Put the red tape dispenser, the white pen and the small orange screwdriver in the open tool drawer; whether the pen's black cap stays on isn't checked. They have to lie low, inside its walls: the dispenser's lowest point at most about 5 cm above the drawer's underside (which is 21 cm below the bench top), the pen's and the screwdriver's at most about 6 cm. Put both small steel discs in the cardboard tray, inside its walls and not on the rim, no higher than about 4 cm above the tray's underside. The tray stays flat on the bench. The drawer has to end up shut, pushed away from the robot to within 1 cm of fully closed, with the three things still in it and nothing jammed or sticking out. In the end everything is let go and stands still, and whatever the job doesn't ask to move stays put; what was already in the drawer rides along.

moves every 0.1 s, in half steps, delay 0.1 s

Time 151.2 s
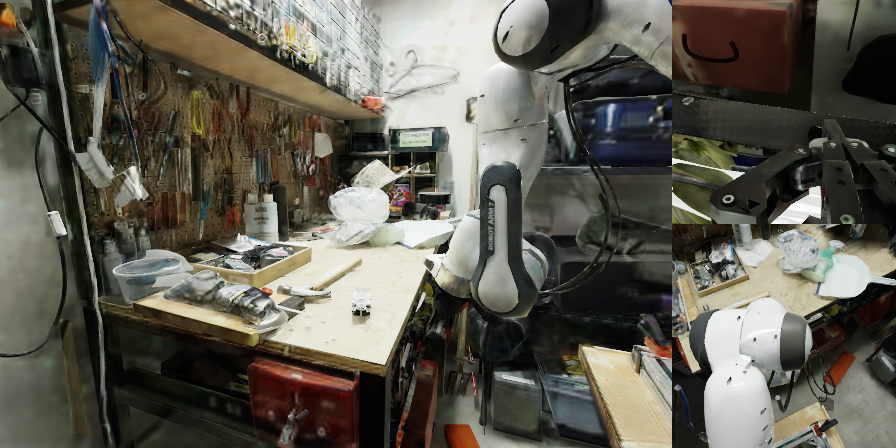C511 R555608432481593532462523410000e583455376

R445512532506502507500
R449512531506502507500
R447512531506502507500
R445512532504502507500
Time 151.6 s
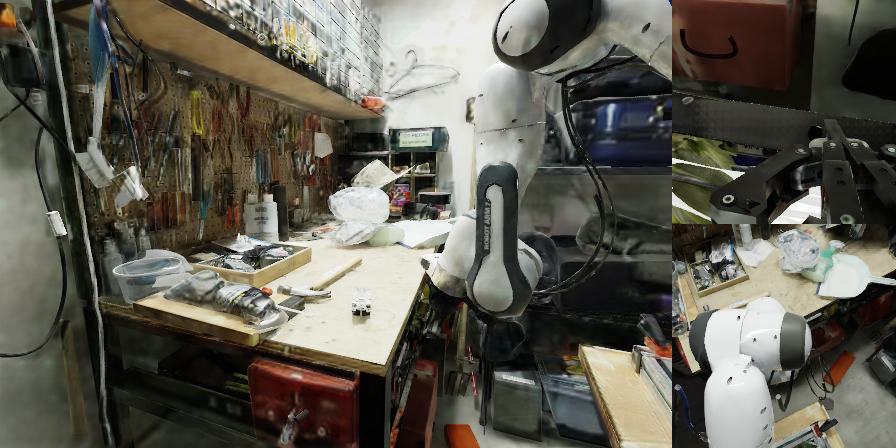C511 R553608433480593532463523410000e583455376

R443512532504502507500
R447512531506502507500
R449512531506502507500
R449512529506502507500
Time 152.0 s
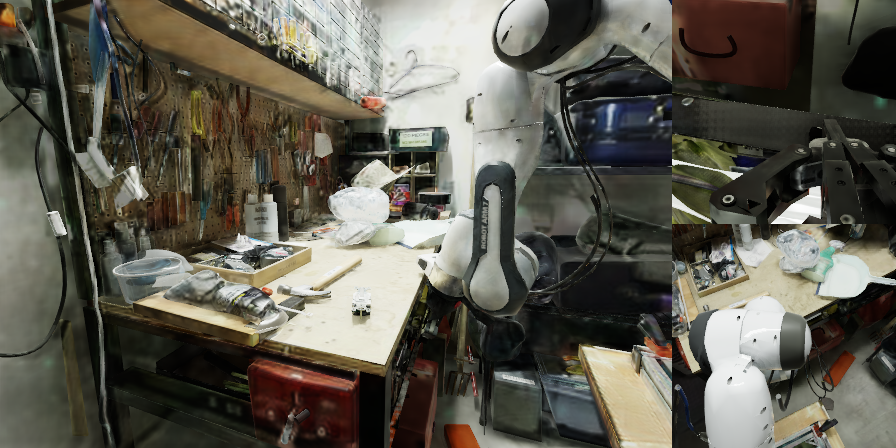C511 R553608433481593531463522410000e583455376

R449512529506502507500
R449512529506502507500
R449512529506502507500
R449512529506502507500
R449512529506502507500
R449512529506502507500
R477508517503502505500
R503504504502504502500
R529500490500504500500
R532500489
R562472475492504493540
R582444463485502489540
R595410458476500481540
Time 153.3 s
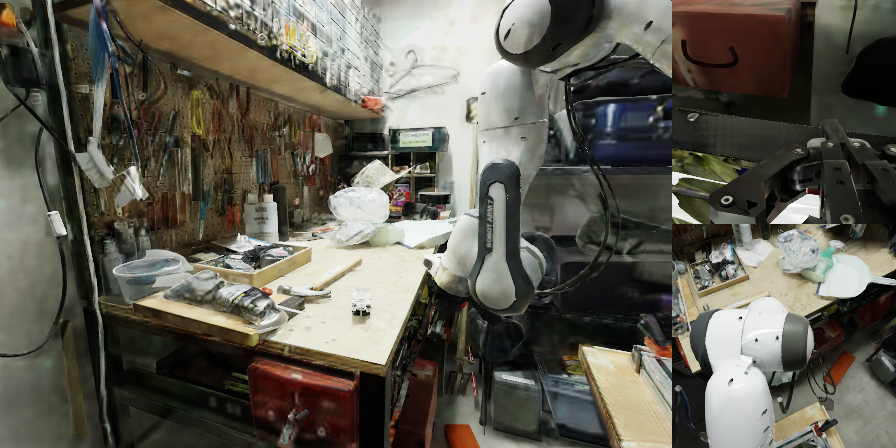C511 R559607431484594529462521410012e588451375

R599380455469500478540
R569396467478500484540
R543426481490500492540
R521466481495498495540
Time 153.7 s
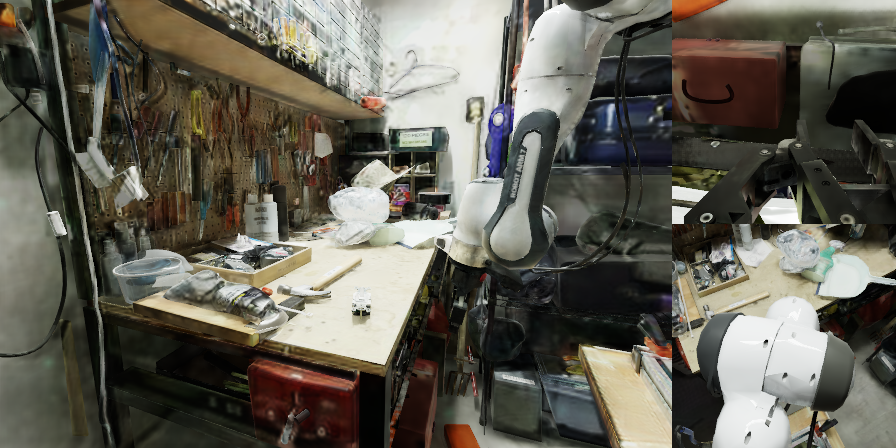C511 R572593428493598518462514409048e603438370

R499498478496496499540
R492512483496496501531
R494512491498498500522
R498510498500498500513
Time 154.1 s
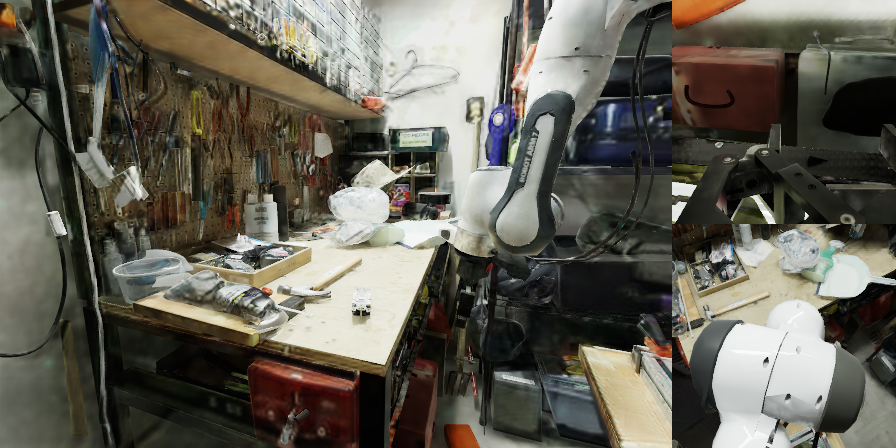C511 R572591425494599516463512408084e606434367

R496508503
R497508505
R497506505
R495504507
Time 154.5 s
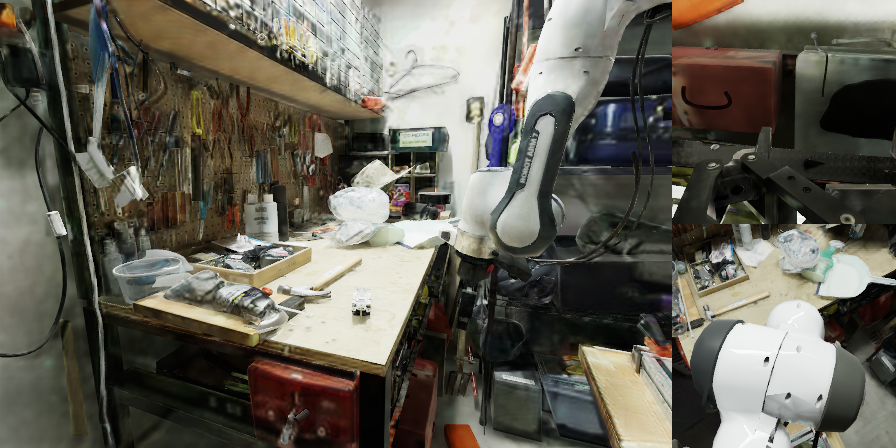C511 R572592424494599515463512408088e606434367

R496502509
R494502509
R495500507
R497502505
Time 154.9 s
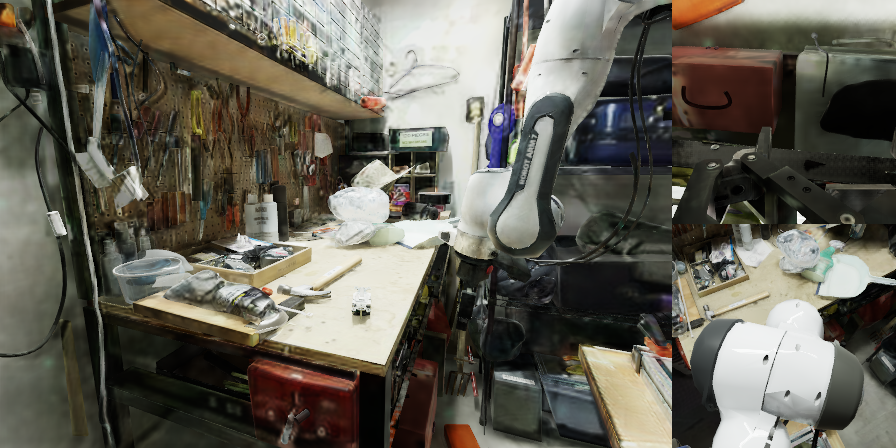C511 R572592425494599516464512408088e606435367

hold
hold
hold
hold
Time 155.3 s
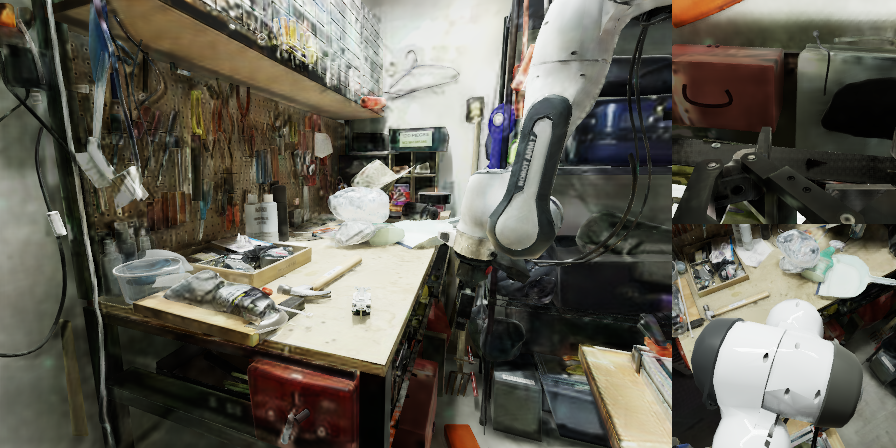C511 R572593425494599516464513408088e605435368

hold
hold
hold
hold
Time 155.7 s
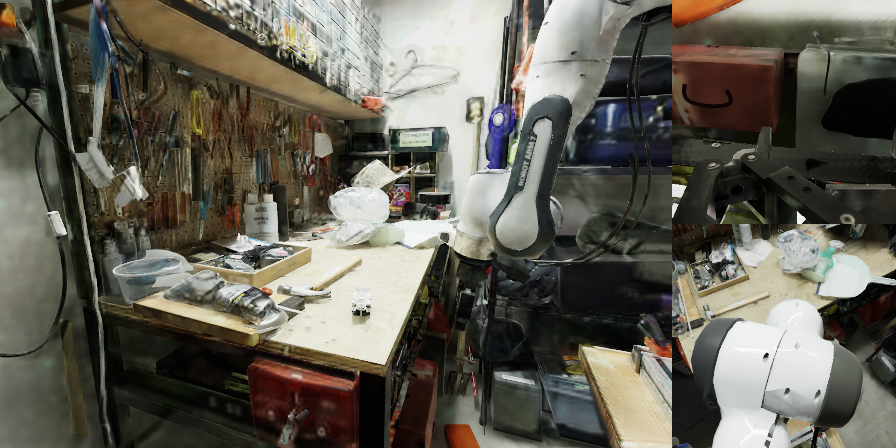C511 R572593425494599516464513408088e605435368

hold
hold
hold
hold
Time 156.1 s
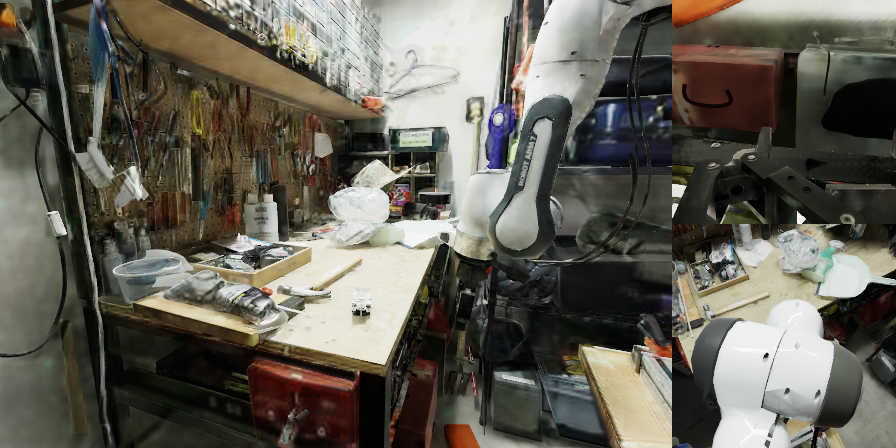C511 R571593425494599516464513408088e605435368

hold
hold
hold
hold
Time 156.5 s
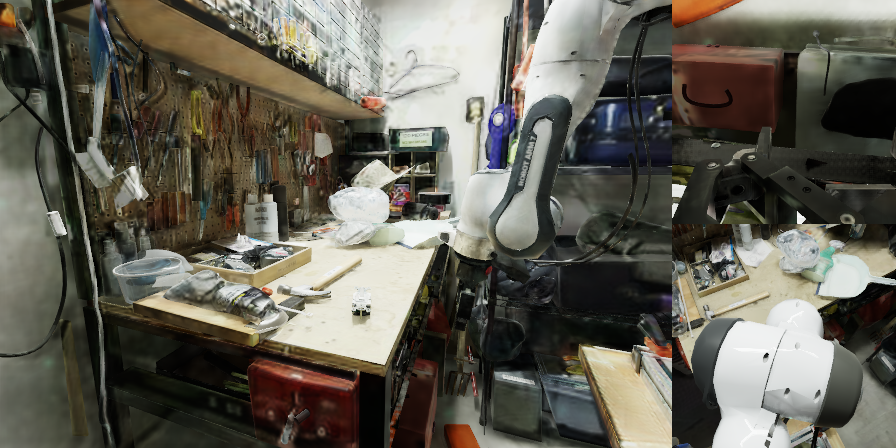C511 R571593425494599516464513408088e605435368

done
